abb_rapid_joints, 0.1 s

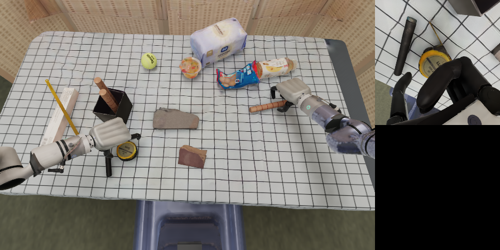R joints 49 -83 -2 -49 -79 31 26, 506 -334 46, -7 24 -97, 97 24 -1, 44, tips -8 87 125, -20 125 145, -22 77 84, -37 81 73, -51 82 59. L joints -54 -73 27 -79 96 64 4, 322 232 69, -18 -12 -98, 60 -80 -1, 95, tips 0 66 143, 12 153 148, 16 79 82, 31 83 70, 47 86 60. Camera 142 7 739, 36 1 -93, 1 -100 -1
T_ROB_R: MoveAbsJ [49.2,-82.9,-1.6,-49.3,-79.4,30.6,26.4], vmax, fine, tool0;
T_ROB_R: g_MoveTo 44.0;
T_ROB_R: Set_thumb [-8.5,86.9,125.2];
T_ROB_R: Set_index [-20.2,125.1,145.2];
T_ROB_R: Set_middle [-21.6,76.9,84.5];
T_ROB_R: Set_ring [-37.2,81.5,73.1];
T_ROB_R: Set_little [-51.0,81.7,58.8];
T_ROB_L: MoveAbsJ [-53.5,-73.3,26.7,-79.3,95.9,64.2,3.9], vmax, fine, tool0;
T_ROB_L: g_MoveTo 95.1;
T_ROB_L: Set_thumb [-0.3,66.0,142.5];
T_ROB_L: Set_index [11.6,153.1,148.0];
T_ROB_L: Set_middle [16.0,79.3,81.7];
T_ROB_L: Set_ring [31.4,83.4,70.3];
T_ROB_L: Set_little [47.1,86.4,59.8];

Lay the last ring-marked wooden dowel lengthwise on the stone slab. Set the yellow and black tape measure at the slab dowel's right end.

T_ROB_R: MoveAbsJ [49.4,-83.5,-2.1,-47.2,-80.9,30.9,29.4], vmax, fine, tool0;
T_ROB_R: g_MoveTo 50.3;
T_ROB_R: Set_thumb [-8.5,87.0,125.1];
T_ROB_R: Set_index [-20.2,124.7,145.2];
T_ROB_L: MoveAbsJ [-52.9,-74.3,27.1,-76.9,97.3,65.6,1.7], vmax, fine, tool0;
T_ROB_L: g_MoveTo 101.0;
T_ROB_L: Set_thumb [-0.3,66.5,142.3];
T_ROB_L: Set_index [11.7,152.6,148.1];
